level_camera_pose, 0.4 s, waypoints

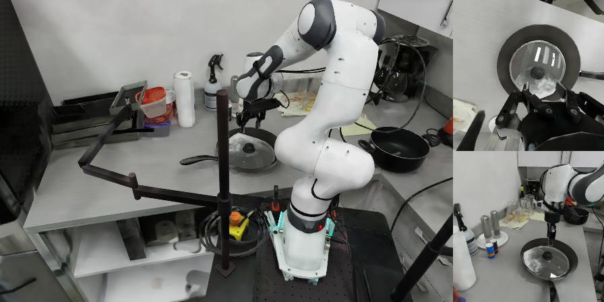R 107 756 1101, 0 100 -1, -90 0 -44, 69. Camera 906, 0 62 78, 100 0 0
R527689525500600499410500456069

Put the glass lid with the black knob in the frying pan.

R527684524500600500411500455070
